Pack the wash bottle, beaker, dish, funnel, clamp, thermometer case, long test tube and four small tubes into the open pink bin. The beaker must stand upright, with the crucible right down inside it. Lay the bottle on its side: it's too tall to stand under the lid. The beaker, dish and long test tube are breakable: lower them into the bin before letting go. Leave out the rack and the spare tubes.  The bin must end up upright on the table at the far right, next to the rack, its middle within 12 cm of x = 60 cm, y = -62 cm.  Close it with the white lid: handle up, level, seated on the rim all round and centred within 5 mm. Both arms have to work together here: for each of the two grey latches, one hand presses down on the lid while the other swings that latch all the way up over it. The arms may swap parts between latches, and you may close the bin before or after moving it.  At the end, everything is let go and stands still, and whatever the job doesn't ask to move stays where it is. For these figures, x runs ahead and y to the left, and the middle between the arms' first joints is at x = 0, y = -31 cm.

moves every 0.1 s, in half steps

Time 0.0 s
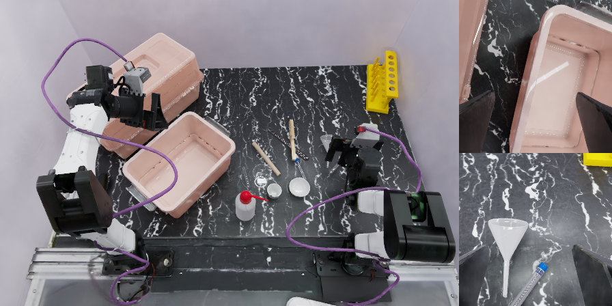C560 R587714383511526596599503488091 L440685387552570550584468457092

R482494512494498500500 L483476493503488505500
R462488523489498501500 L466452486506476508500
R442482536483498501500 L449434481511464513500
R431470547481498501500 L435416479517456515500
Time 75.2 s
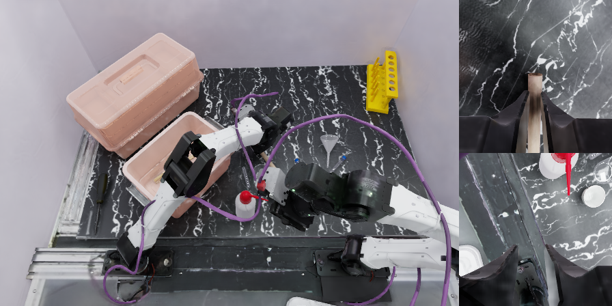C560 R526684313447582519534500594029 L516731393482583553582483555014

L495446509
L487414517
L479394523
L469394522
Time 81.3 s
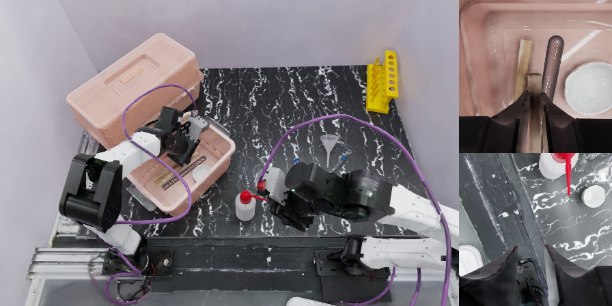C560 R526684313447582519534500594029 L459724376533587537576499435014

L510496509507502491490
L509496507504502493490
L509494507504502495490
L507494504
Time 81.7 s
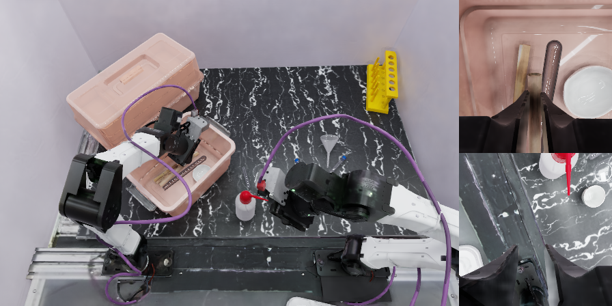C560 R526684313447582519534500594029 L460724377536585538575498434014

L503494503
L501496502
L500498500
hold
L498498499502500501514
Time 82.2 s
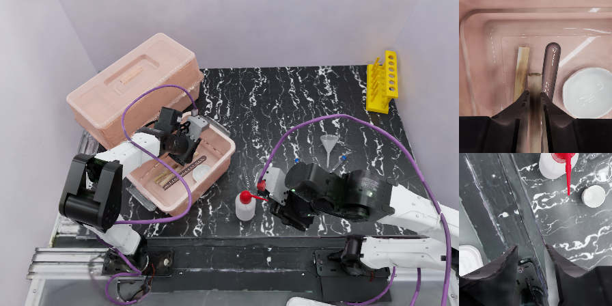C560 R526684313447582519534500594029 L460724377536585538575497434014

L500498500502500501513
L500498500502500501512
hold
hold
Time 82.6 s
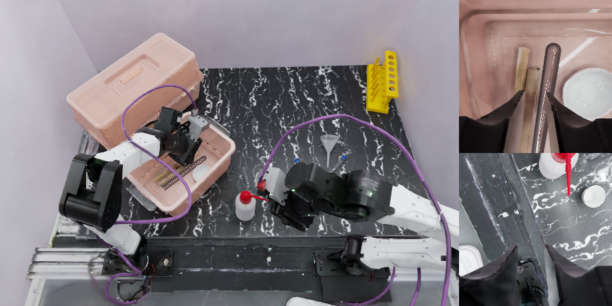C560 R526684313447582519534500594029 L461724377537585538575498434026

hold
hold
L497472495
L496444491502502501500
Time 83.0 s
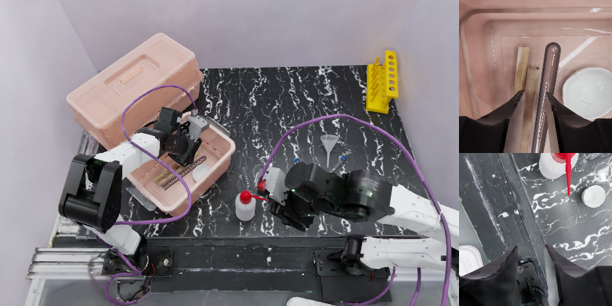C560 R526684313447582519534500594029 L460723376537585539575498434026

L501418482
L508402477500504500500
L513404475
L517412463496506501500
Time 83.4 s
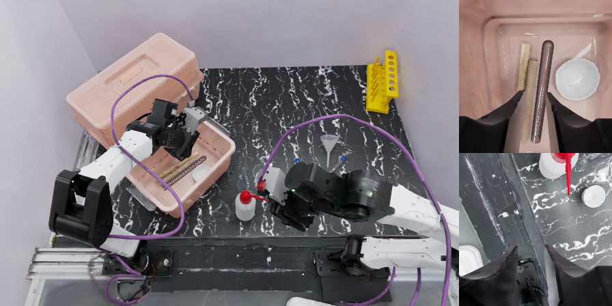C560 R526684313447582519534500594029 L461709375538582542574500433026

L520418452493508502500
L522418446493508502500
L514436458493506502500
L515438456493504502500
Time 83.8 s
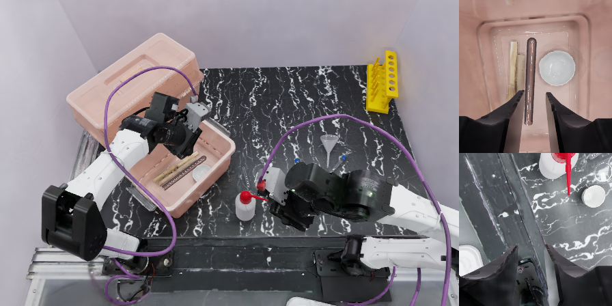C560 R526684313447582519534500594029 L464698370541582541570501429026

L514438452493504502500
L522428444493506502500
L517438455
L517444449496504501500
